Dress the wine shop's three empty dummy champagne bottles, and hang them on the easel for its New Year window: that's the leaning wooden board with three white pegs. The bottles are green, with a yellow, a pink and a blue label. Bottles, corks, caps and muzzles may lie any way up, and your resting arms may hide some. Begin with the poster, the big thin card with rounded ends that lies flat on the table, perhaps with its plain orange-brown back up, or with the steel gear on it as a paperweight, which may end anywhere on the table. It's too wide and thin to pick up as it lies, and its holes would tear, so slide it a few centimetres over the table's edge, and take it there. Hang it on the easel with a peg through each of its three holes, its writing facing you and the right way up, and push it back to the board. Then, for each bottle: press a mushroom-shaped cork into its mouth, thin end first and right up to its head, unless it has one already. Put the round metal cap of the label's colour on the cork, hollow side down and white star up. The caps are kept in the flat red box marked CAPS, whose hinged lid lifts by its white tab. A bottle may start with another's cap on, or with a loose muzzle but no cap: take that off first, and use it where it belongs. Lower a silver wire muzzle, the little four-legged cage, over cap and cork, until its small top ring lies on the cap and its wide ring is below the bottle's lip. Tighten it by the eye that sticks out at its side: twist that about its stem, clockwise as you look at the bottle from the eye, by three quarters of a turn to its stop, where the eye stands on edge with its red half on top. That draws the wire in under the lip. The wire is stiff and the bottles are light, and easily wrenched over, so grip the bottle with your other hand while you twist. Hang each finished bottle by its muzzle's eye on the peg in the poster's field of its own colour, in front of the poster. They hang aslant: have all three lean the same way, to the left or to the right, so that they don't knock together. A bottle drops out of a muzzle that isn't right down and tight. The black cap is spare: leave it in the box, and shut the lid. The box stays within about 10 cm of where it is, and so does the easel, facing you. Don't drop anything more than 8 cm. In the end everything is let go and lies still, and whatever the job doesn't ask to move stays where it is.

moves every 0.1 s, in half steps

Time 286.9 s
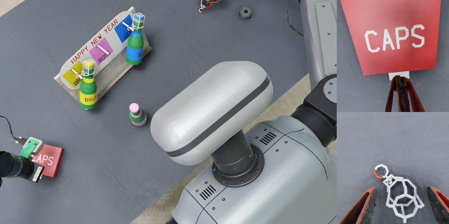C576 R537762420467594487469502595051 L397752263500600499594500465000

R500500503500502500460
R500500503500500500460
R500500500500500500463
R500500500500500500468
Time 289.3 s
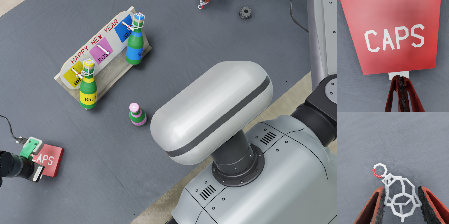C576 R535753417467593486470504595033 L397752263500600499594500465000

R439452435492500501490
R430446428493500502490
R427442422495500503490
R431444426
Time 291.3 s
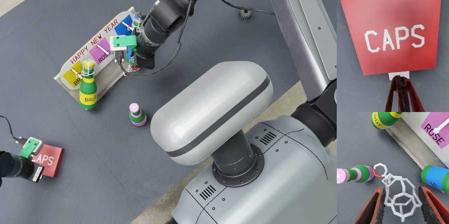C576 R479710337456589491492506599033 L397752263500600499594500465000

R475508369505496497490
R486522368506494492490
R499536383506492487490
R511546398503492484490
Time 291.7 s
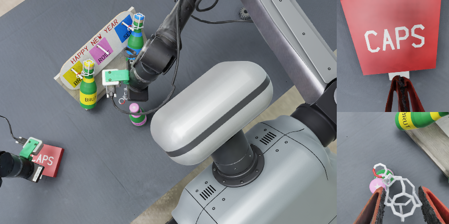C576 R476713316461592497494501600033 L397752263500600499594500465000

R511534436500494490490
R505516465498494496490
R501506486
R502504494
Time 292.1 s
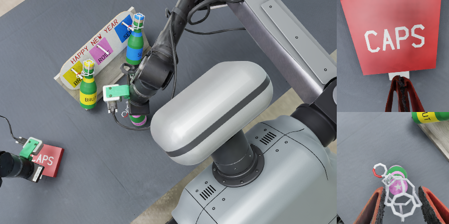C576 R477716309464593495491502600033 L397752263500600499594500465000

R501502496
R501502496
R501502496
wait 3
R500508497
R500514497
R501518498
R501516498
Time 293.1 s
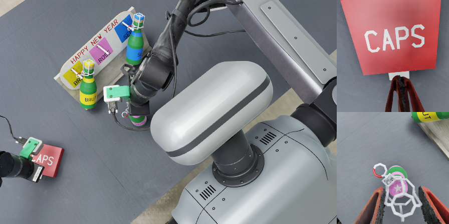C576 R477718309464593496492501600033 L397752263500600499594500465000

R501510498
R501504498
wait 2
R499502502
hold
R499506502
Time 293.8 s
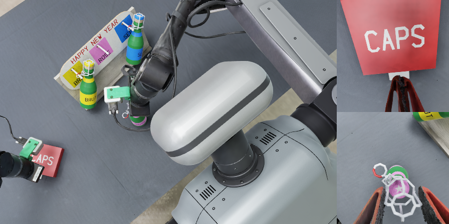C576 R477719309464593495492502600033 L397752263500600499594500465000

R499510502
R500514500
R500516500
R500522500
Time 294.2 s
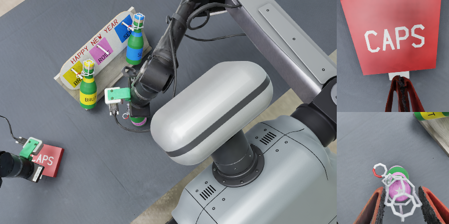C576 R477721309464593495492502600033 L397752263500600499594500465000

R500528500
R503532500
R503532500
R503532500
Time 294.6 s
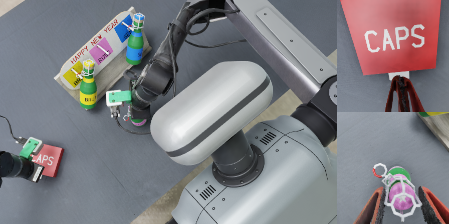C576 R477726309464593495491501600033 L397752263500600499594500465000

R503532500
R503522500
R501510498
hold
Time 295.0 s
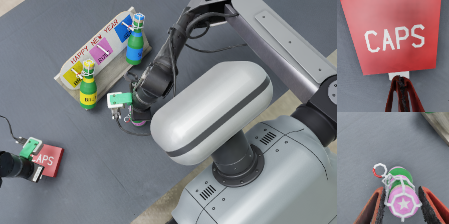C576 R477729308464593495491502600033 L397752263500600499594500465000

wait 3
R502502501498500499524
R500502500500500500524
R500502500500500500519
hold
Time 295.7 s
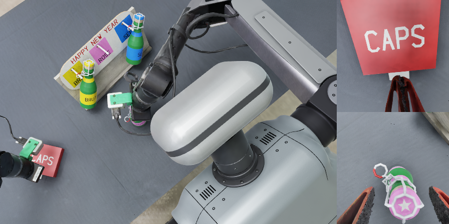C576 R477730308464593495491502600056 L397752263500600499594500465000

hold
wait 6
R502490501 L518498510513488497522
R506480502 L538494520523476493522
R510460503 L552492522532470490515
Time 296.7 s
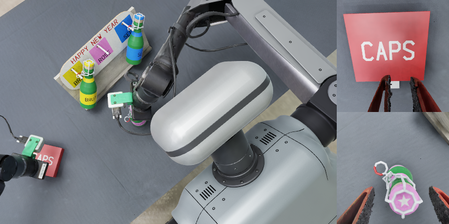C576 R478729308465593495491502600056 L401751266502600508597500474020

R513444503 L558492521534466487500
R496450502491488514522 L560492518535464482500
R479464501482476529522 L560490518535466479500
R477490507474474535512 L561490516533466478500
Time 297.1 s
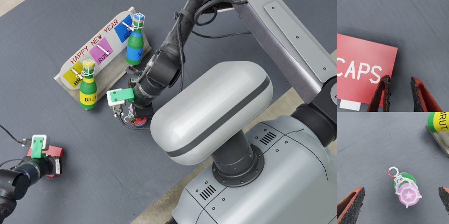C576 R476719306454587481476509597077 L416749273509592538599489502022

R477510507471474538500 L562490519533468475500
R485530506470478540500 L563490518531470471500
R489540504470480543500 L561490516531472468500
R506550505473484545500 L561488516528474466500
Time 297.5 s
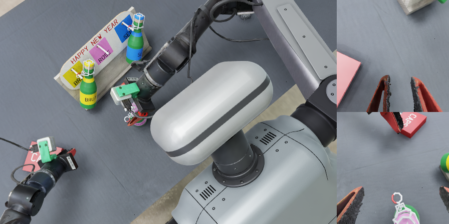C576 R471721304436561454451513586078 L429746279516577561592465519022

R517556504475490547500 L561488516527476463500
R522576510490504531500 L560486518527482460500
R518592520507520513500 L561488516526486459500
R524570512514536499500 L557488515523486456500
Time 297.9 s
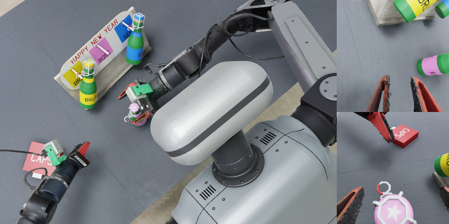C576 R473733309421547460456503590078 L440741283526557578574436522022

R532546505514546489500 L559488517521492455500
R543532491511550493500 L557486518521498452500
R549536488508554496500 L555486519522500448500
R548542467497552503500 L553488517517506444500
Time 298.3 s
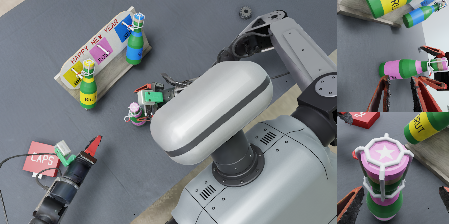C576 R480740313414551499494493600078 L452737287540531586544411512022

R542542454490550512500 L554490516516516451500
R539540449490546522500 L550488520514520455500
R536536449492544529500 L549488522508522452500
R537536455495536532500 L542490521504524460500
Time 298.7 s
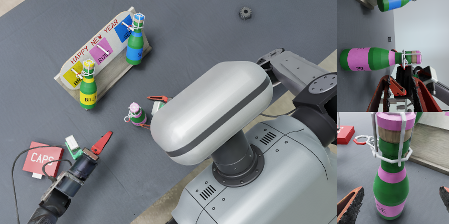C576 R485743309409532528528497596078 L461733290558508581511401502022

R537532458499528530500 L539492519503524464500
R525524469499514514500 L521498512504514483500
R512516476 L508502509
R499502489
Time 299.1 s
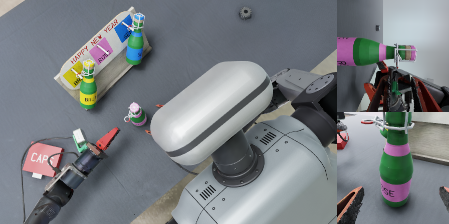C576 R490747305410524537538500593078 L466732292565499576499400500022

R497498495
R497498495
R497498497
R497498497
hold
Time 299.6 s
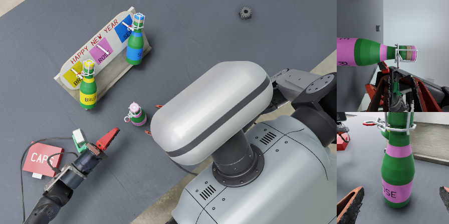C576 R489747305410524536537501593078 L465732292565499576499400500022

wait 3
R479504506
R460508514499498502500
R449504518
R450502521
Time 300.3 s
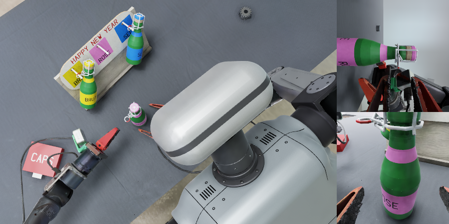C576 R483749307410524535537502593078 L465732292565499576499400500022

R455502517
R459500516
R469500513
R476500511
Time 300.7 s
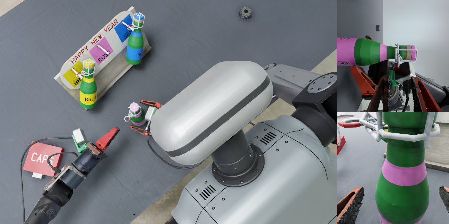C576 R477750309409523536537501593078 L465732292565499576499400500022

R486500504
R493498502
R497498500500500500460
R499498502500500500460
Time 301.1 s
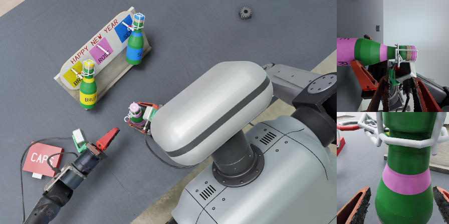C576 R475750310409523535537501593064 L465732292565499576499400500022

R500500503500500500460
R500500503500500500460
R500500503500500500460
R499500502500500500460
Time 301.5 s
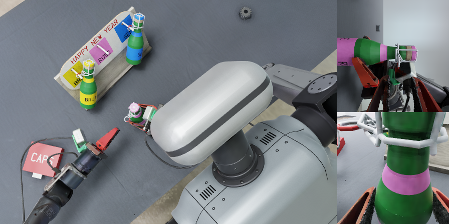C576 R475750310409523535537502593051 L465732292565499576499400500022

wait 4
L510498510
L519498524499500502500
L526498531
L529492531
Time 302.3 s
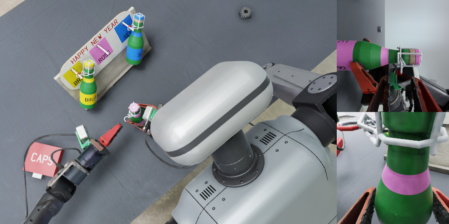C576 R475750310409523535537502593051 L468733296565501576501400501022

L524494527
L522494523
L517496517
L514496514
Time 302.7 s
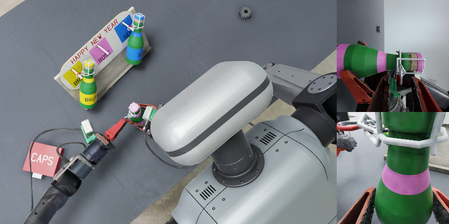C576 R475750310409523535537502593051 L471732300565501576500400500022

L510498513
L510496510
L506496508
L505496504
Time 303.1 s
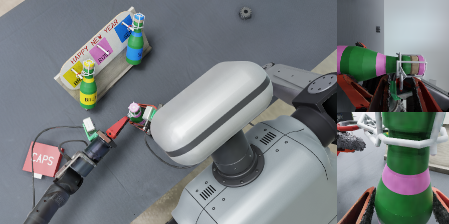C576 R475750310409523535537502593051 L472732301565500576500400500022

L503498503
hold
hold
hold
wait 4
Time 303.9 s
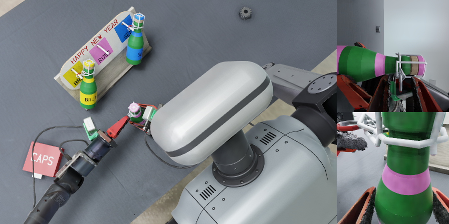C576 R475750310409523535537502593051 L473732301565500576500400500022

L499500502499500502479
L500500500499500502479
L500498500500500500492
hold
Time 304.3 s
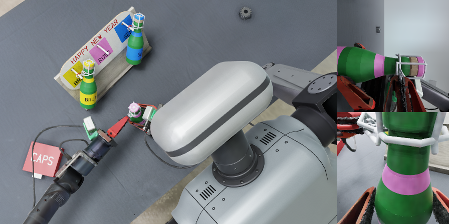C576 R475750310409523535537502593051 L473732302565501576500400501002

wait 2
L498500499528500533499
L500500500557500567499
L501500498563502575499
L503500497562502573499
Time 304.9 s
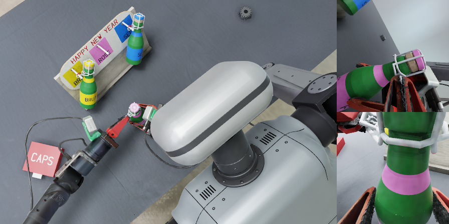C576 R475750310409523535537502593051 L472732302565501576538413469002

L503500497563502575499
L504500498563502575499
L504500498563502575499
L504500498563502575499
